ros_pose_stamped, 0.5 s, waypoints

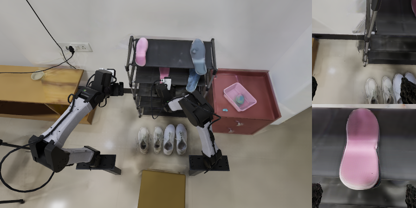R 485 -77 197, 90 -1 -43, -3 -100 -2, 89. L 352 202 387, 70 -5 -71, -6 -100 1, 90. Camera -143 -46 1118, 47 3 -88, 1 -100 -2
right_pose: {position: {x: 0.4849, y: -0.0772, z: 0.1967}, orientation: {x: -0.847, y: 0.017, z: -0.532, w: 0.002}}
right_gripper: {position: 0.0886}
left_pose: {position: {x: 0.3516, y: 0.2018, z: 0.3872}, orientation: {x: 0.926, y: -0.027, z: 0.377, w: 0.018}}
left_gripper: {position: 0.0895}

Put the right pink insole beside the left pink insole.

right_pose: {position: {x: 0.5530, y: -0.0721, z: 0.1755}, orientation: {x: -0.884, y: 0.010, z: -0.467, w: 0.015}}
right_gripper: {position: 0.0857}
left_gripper: {position: 0.0896}
